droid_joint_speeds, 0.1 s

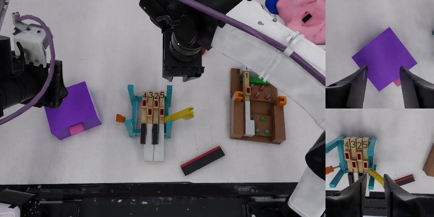R joints 45 109 107 -71 15 43, 302 -36 190, 36 4 -93, 0 -100 -5, 26. L joints -10 59 48 -35 3 4, 279 254 169, 67 -17 -72, -25 -97 0, 50. Camera -3 6 699, 40 -1 -92, -1 -100 1

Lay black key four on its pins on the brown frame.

[0.29, 0.49, 0.03, 0.41, 0.02, 0.23, 0.70, 0.00, 0.00, 0.00, 0.00, 0.00, 0.00, 0.44]
